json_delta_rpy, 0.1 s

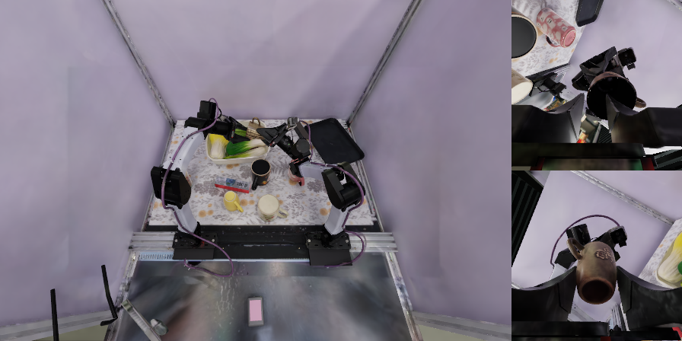R 390 6 326, 56 74 37, 49 7 -87, 62. L 382 57 316, 23 -86 -46, 53 -28 80, 36. Camera -181 11 972, 51 1 -86, 1 -100 -1

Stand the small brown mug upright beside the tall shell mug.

{"right": {"position": {"x": 0.0, "y": 0.4, "z": -0.5}, "grip": 0.23}, "left": {"rotation": {"roll": -0.1, "pitch": -0.1, "yaw": 0.2}, "grip": 0.42}}
